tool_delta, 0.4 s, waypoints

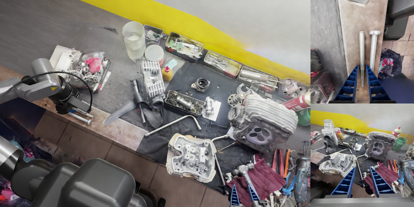R 285 791 -62, 6 58 81, 100 -3 -5, 43. L -366 989 265, 5 99 -13, -40 -10 -91, 22. Camera 1004, 0 96 28, 100 0 0

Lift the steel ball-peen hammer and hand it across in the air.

R500500500500500500499 L534492478505513502505
